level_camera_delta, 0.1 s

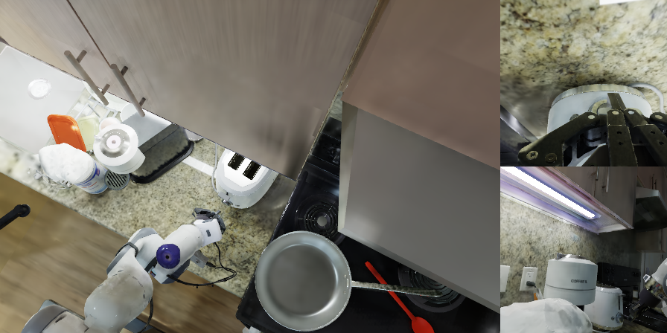R -111 1380 232, 31 83 47, -83 -1 56, 0. Camera 1462, 0 96 28, 100 0 0

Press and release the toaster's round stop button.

R511511518501499499499
